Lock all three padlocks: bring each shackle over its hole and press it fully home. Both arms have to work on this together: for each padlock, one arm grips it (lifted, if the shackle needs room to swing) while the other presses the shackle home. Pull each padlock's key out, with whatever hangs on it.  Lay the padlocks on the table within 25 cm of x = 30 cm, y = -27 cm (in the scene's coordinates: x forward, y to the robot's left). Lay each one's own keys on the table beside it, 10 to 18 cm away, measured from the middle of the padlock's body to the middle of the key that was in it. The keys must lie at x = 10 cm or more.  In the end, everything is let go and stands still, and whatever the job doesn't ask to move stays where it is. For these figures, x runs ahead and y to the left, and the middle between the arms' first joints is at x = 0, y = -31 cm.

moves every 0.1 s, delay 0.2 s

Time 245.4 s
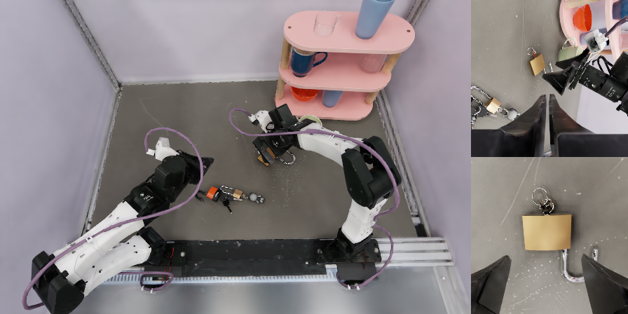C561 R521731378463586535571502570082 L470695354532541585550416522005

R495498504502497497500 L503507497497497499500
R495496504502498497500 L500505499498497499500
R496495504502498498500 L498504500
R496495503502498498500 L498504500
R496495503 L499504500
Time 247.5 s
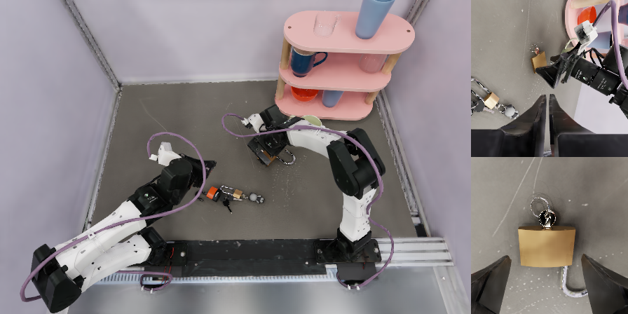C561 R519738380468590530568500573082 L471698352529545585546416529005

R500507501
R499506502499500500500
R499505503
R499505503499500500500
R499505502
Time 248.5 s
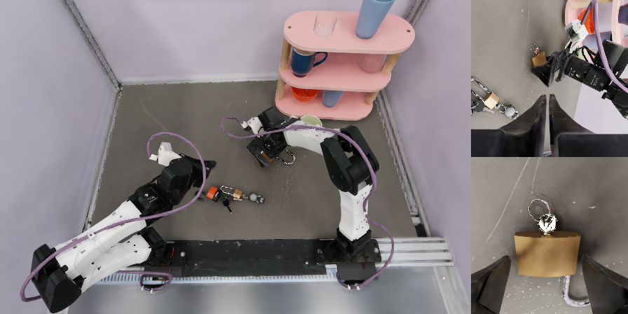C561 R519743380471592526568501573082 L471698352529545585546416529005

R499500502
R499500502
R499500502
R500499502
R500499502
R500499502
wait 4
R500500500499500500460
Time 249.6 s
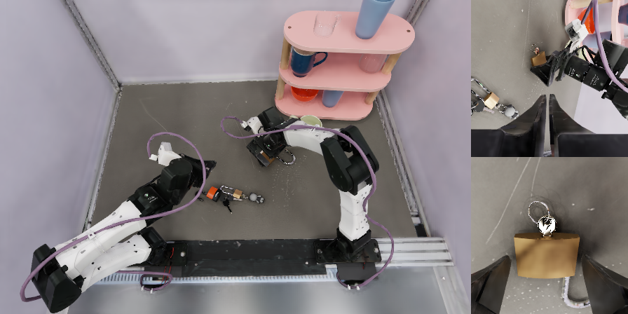C561 R518743380470592527568501573082 L471698352529545585546416529005

R500500499499500500460
R500500499499500500460
R500500499499500500460
R500500499499500500460
R500500499499500500460
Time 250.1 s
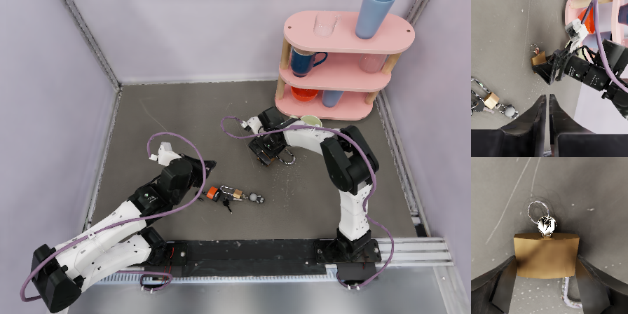C561 R518743380470592527568501573066 L471698352529545585546416529005

R499489499502500501490
R499478499504500503490
R499471499501508503490 L504498495500501500500
R500465499498515504490 L508497489500502499500
R498458498495522504490 L511495485
R497454500495527505490 L510493484500501498500
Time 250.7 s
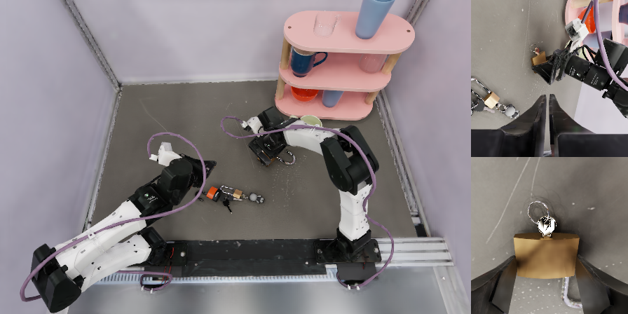C561 R519743380471592525569502572066 L472698352530545584547416528005

R495453498495529504490 L508491486500500497500
R496457494494530503490 L507487487501499496500
R496460489492530502490 L508485487501499495500
R494462486492530502490 L510483487501499495500
R492465483491530502490 L510482488502499495500
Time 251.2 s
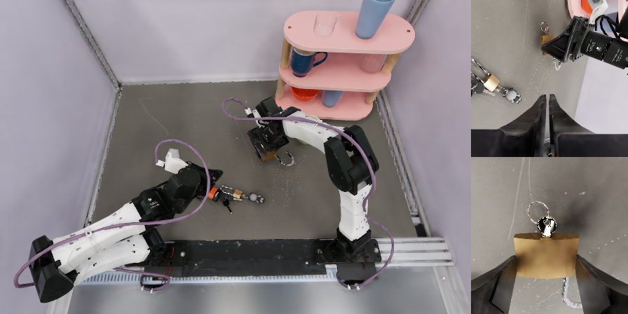C561 R517734380475594523586510550066 L477699344535547581549417527005

R492468481491530502490 L510482489502499495500
R491470480490530502490 L510484489501498495500
R491472480490530501490 L510484489501498495500
R491473480490530501490 L511484489501498495500
R490476479490530501490 L511485490501498495500
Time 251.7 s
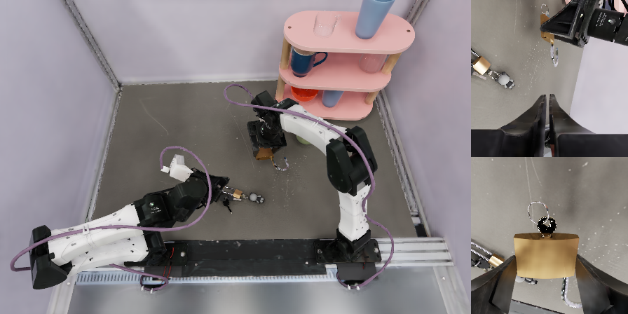C561 R513725375480596519597516518066 L482697337540545580547415525005

R491480477489531501490 L512488490501498496500
R491482476488531500490 L513488491501499496500
R490482476488530500490 L514488492501499496500
R489482477488530501490 L515488493501499495500
R488484476488530501490 L517490497501499495500
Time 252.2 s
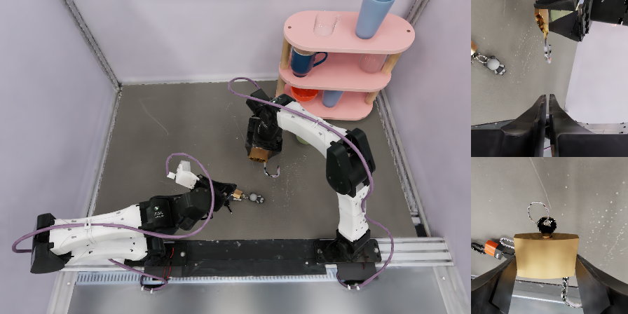C561 R509720370484598513597518487066 L487695332543544579545414524005

R488486475487530501490 L519491500501499494500
R491488480490523501490 L515488504501498494500
R491487481491521501490 L514488508502499493500
R491487481491519502490 L512488510502499492500
R491487481491519502490 L512488511502500492500
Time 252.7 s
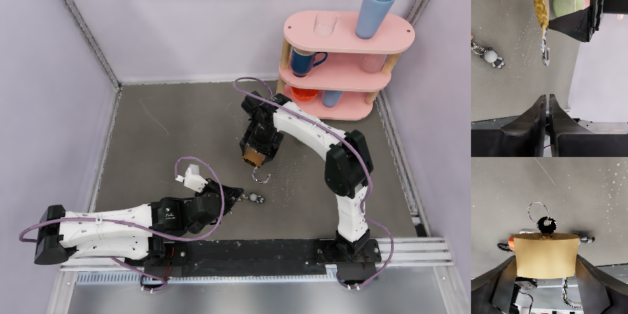C561 R505716365487599507588515455066 L492698329544546577546415524005

R492487483493514502490 L509493509501501495500
R492487483493512502490 L509496507
R493486484494512502490 L509497505
R492486483493512502490 L510496504501502500500
R492486482493513503490 L511494505
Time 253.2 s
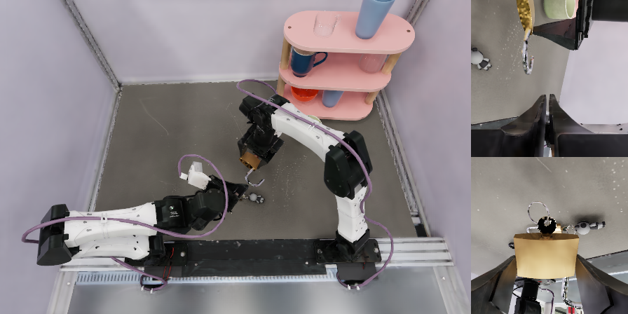C561 R503716362488599502578511438066 L496696332546543578541412524005

R492486482493512503490 L511491506502502499500
R494487485495509503490 L509488506502502498500
R497487486496506502490 L507485505502502497500
R498487487497503502490 L506484504502501496500
R499488487497502502490 L506484504502501496500
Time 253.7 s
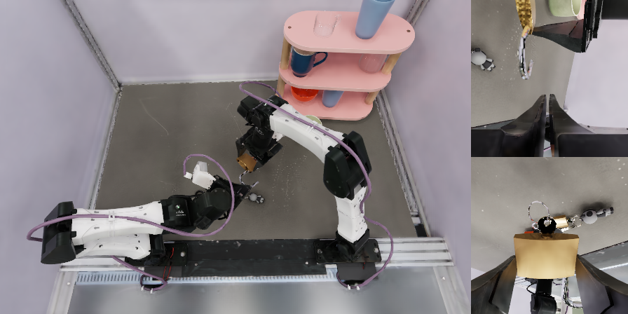C561 R501715360487599499569509428066 L498699332546545577545414523005

R499488488498501502490 L505485504502501496500
R499487488498501502490 L504487503501501497500
R500488489 L503492502
R500488491 L501496500
R501490495
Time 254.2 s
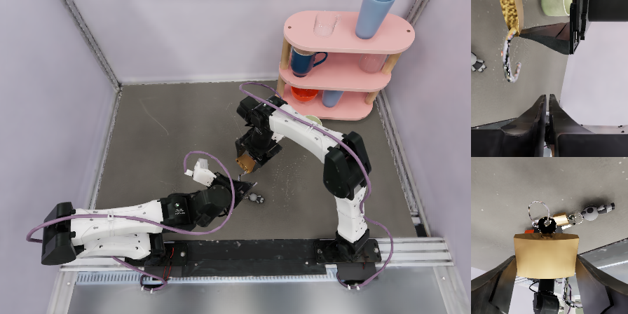C561 R500715359487599498568508427066 L499695333548542577543412522005

R502494498 L499502500
L499502500
R501505500 L499502500
R501505501 L499502500
R501505501 L499502500
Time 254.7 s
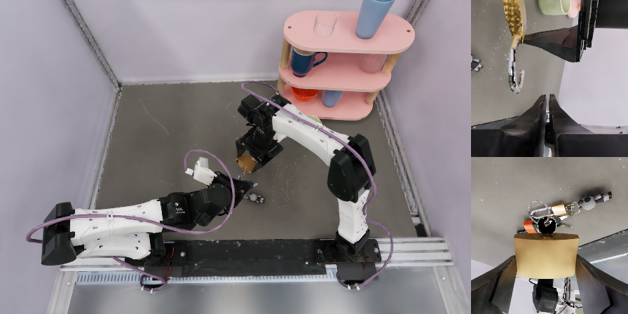C561 R500711357485599498567509427066 L500695333549542577542412522005

R501505501 L499502500
R501505501 L499502500
R500505501 L499502500
R500504501 L499502500
R500504502 L499502500
R500503502 L499502500
R499503502 L499502500
R499503502 L499502500
R499502502
R499502502 L499502500
R500502502
R500502501
hold
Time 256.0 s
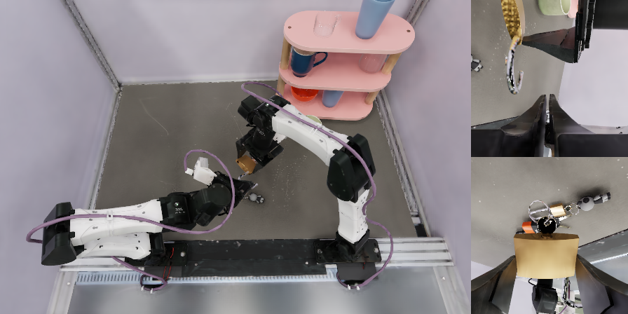C561 R501712356485599497567508427066 L500695333549542577542412522005

hold
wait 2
L501509502499499503500
L503516505498498505500
L506518509498497507500
L509516511498497507500
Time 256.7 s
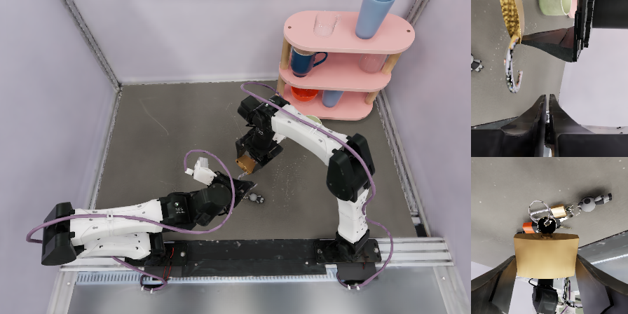C561 R500712357485599498567508427066 L500695334548543577543412522005

L509507510499498504506
L510497509500498500506
L506496504500499499515
L502502499500500500511
L498508496499501501522
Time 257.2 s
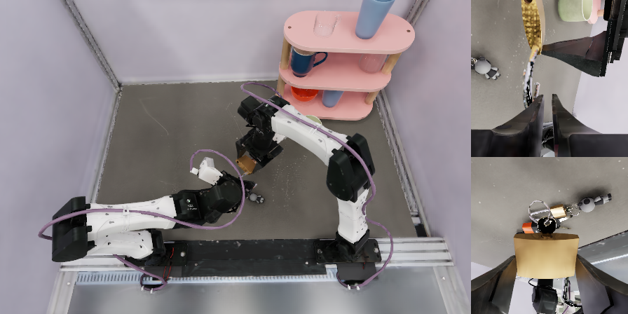C561 R500712357485599497567508427066 L501703337541549577551418526012

L496514494499501503516
L493518493499501504511
L491521493498501505500
L491514496
L491507498500499501500
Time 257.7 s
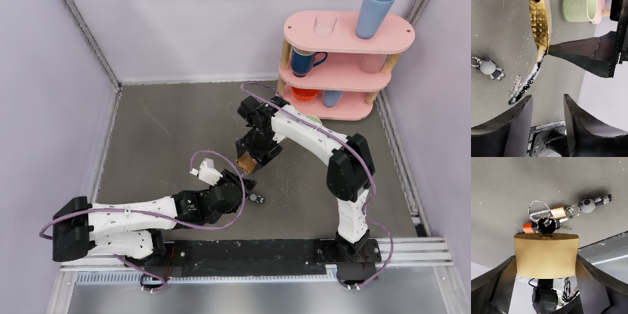C561 R500712357485599498567508427066 L499706336540551576552419526035

L489503500500498500500
L487502503500497499500
L483500510501494499500
L480500517501492498500
L478498521501490498500
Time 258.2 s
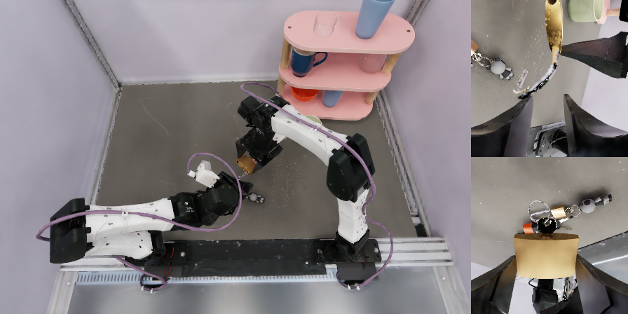C561 R500712357485599498567508426066 L497707336539552576553420527035

L479498521501490498500
L485498515501492499500
L488497512502493499500
L490496511502494499500
L490495512502494498500
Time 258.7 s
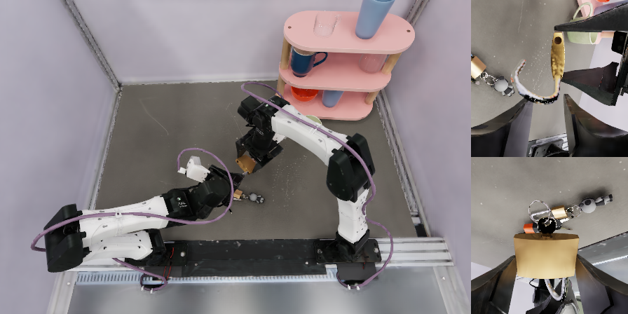C561 R500712357485599498567508426066 L490706342533551580548418532035

L489494513502493498500
L491493511502494498500
L492492510502494498500
L494493509502495498500
L495493508504494495483
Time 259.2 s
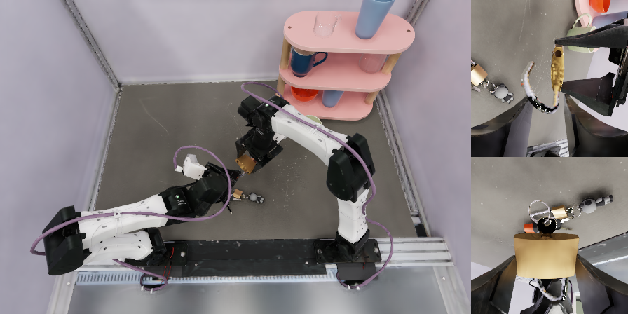C561 R500712357485599498567509426066 L488706345530550581546418534036

L496493507505493492483
L496493506505493492481
R499498500 L498491506505495492492
R499498501 L498492505504496495481
R499499501 L499495504503497496485
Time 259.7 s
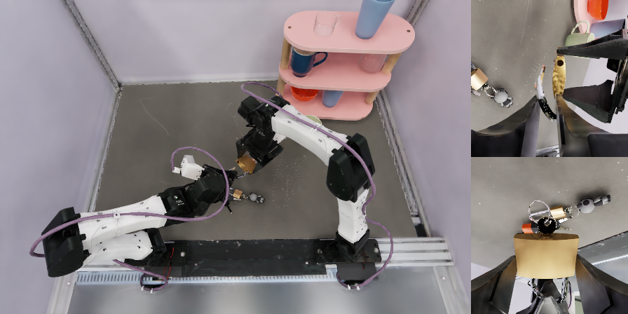C561 R501712357486599498568508427066 L486706347528549583542416535017

R498498501 L498497503502497498490
R498499501 L497499503501497499493
R499499501 L497499503501497499493
R499499501 L497499503501497499493
R499499501 L497499503502497499493
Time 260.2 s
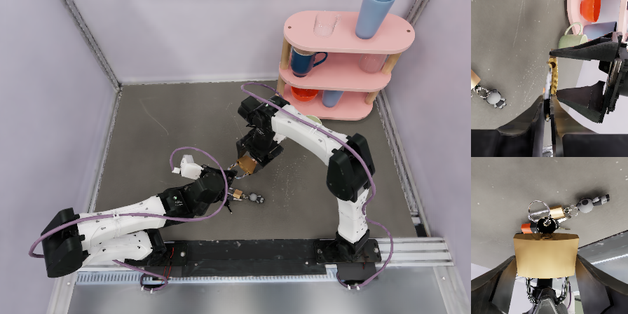C561 R501712356486599497568507427066 L487705347529546584539414534007

R499499501 L497499502
L498499502
L498498502
L499498501
hold
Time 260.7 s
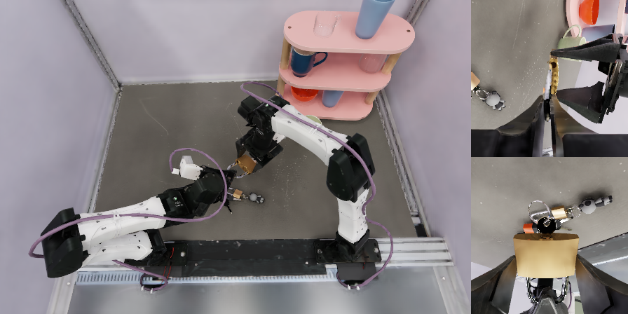C561 R500712357485599498568509427066 L486705347528545585538414534008

hold
hold
hold
L502502503500500501493
L505506505
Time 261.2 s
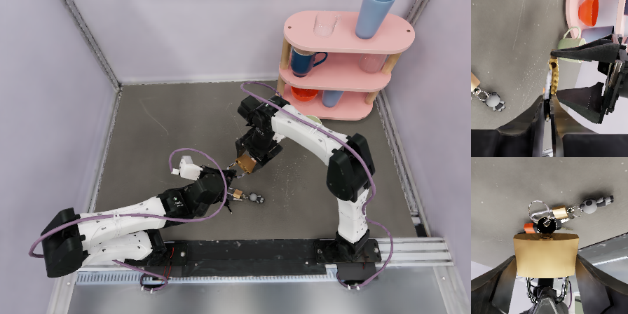C561 R500712357485599499568509427066 L486705348527545585538414534008

L507507507
L508508508
L507506506501502502493
R498499498 L505505505501504503493
R497499497 L504504504503505505493
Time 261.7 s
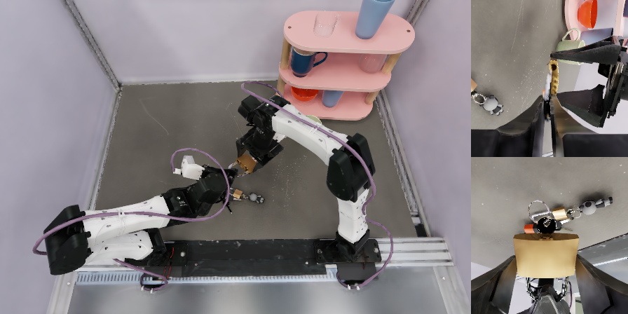C561 R501712358486599499567509427066 L487706349526544586537413533008

R496499496 L504503503504506506493
R496499496 L505503502504507507493
R497499496 L505503502504507507493
R496499495 L505503502504507508493
R497499495 L506503502504507508493
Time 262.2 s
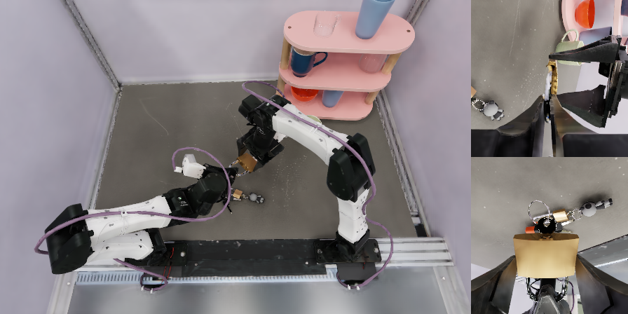C561 R501712358486599500566509426066 L488705350526541587541413528008

R497499495 L507505503502506505493
R497500496 L508508504500504502493
R498500497 L508508504498503501493
R499500497 L508508504496502499493
R499500498 L507508504494501497493
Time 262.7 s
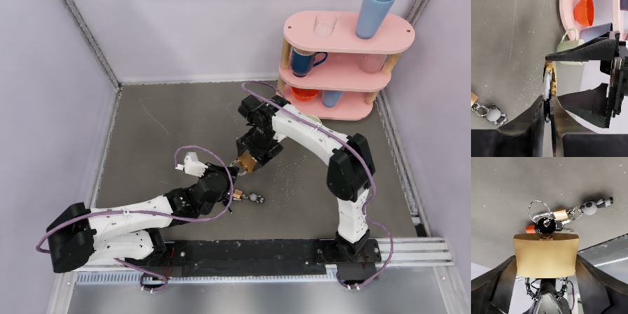C561 R501712358486599500566509426066 L488705351527539588545414524008

R499500497 L507508503494501497493
R498499497 L506507503495502498493
R497499496 L506507502495502499493
R497499496498498501490 L506506502496502499493
R497499496498498501490 L505507502496502499493
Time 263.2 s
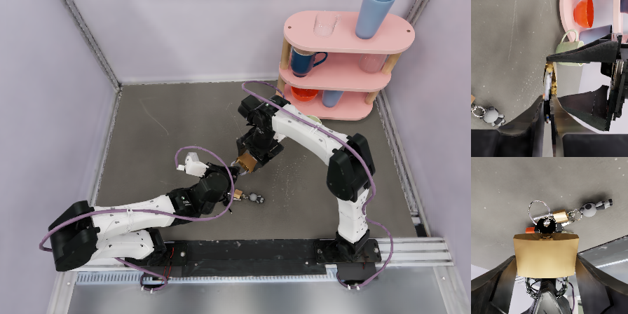C561 R501712358487599500566509426066 L489706351526539588544414525008

R497499496498498502490 L505506502496503499493
R497499496498498502490 L505506502496503500493
R497499496498498502490 L505507502496503500493
R497499496498498502490 L505506502496503500493
R497499496498498502490 L505507502496503500493
R497499496498498502490 L505506502496503500493
R497499496498498502490 L505506502496503500493
R497499496498498502490 L505506502496503500493
R497499496498498502490 L502504499496503500521
R497499496498498502490 L499502496496503500521
R497499496 L493495484496503500519
R504503509503502498490 L490489469496504500500
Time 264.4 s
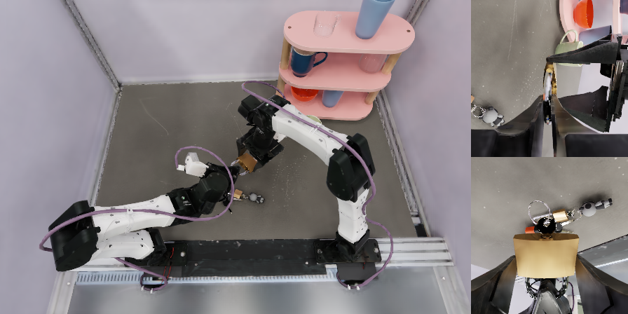C561 R500712356485599497567508426066 L489706352525539589543413526017

R509505520507505496490 L490489467496505500500
R510506522508505495490 L493495471495506502500
R509506521510498499490 L493504486491507503506
R508505518512490502490 L495505495488510502506
R505505513512482506490 L499501500486514499505
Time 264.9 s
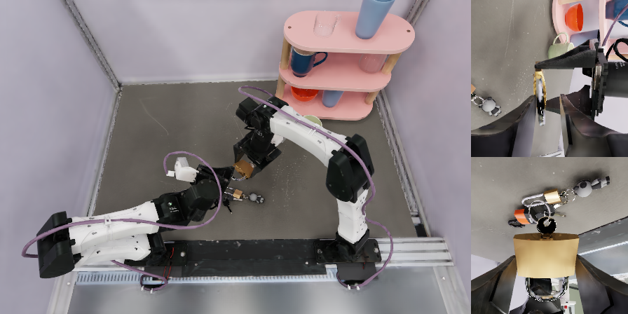C561 R499711352482598491570506429066 L483700346525537590539411525028

R505505507512477507490 L503497502485517496500
R504503502512474509490 L511497500485521495500
R502499501512473511490 L517498499485523495500
R500497501512473513490 L521500499485524494500
R499496501511473513490 L523501500485525494500
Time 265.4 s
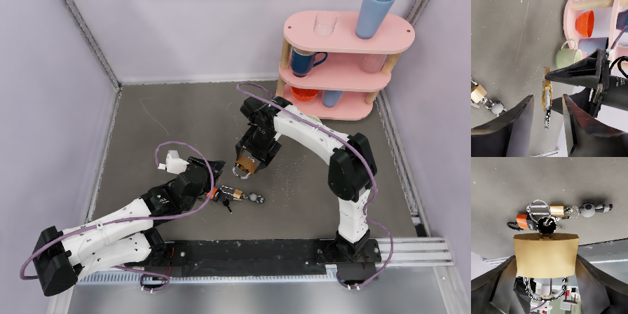C561 R500713356477597496580516442066 L477700351525545586537414534033

R499498500511473514490 L524502500486525493500
R499498500511473513490 L525502500486525492500
R499499498510472514490 L525500500487525490500
R498497499511472514490 L525495502489524488500
R498497498510472515490 L524494503490523487500
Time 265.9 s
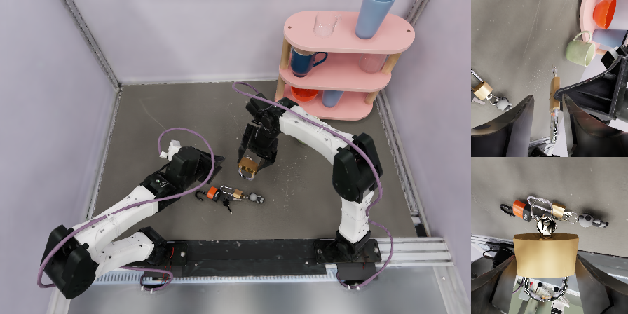C561 R500713357464593496590534474066 L477706357536559572538420547033

R499498497510472514490 L523494504491523487500
R498499497510472514490 L522494504492523486500
R498500496509472514490 L522494504492523486500
R498501496508474513490 L523495501493522486500
R498502497507476512490 L524494498494521486500
